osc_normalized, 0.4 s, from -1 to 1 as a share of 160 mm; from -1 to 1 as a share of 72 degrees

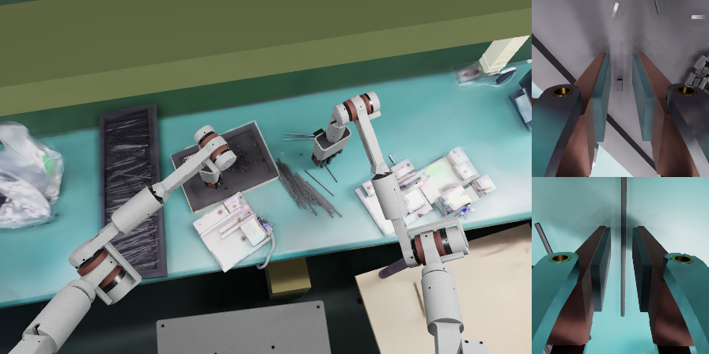R 575 -286 14, 0 0 -100, 43 -90 0, 14. L 553 11 17, -1 0 -100, 94 -34 -1, 14. Camera 136 -65 1342, 30 -4 -95, -11 -99 1

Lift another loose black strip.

[0.002, -0.011, -0.007, 0.000, 0.000, 0.000, 0.63, -0.012, -0.019, -0.007, 0.000, 0.000, 0.000, 0.66]
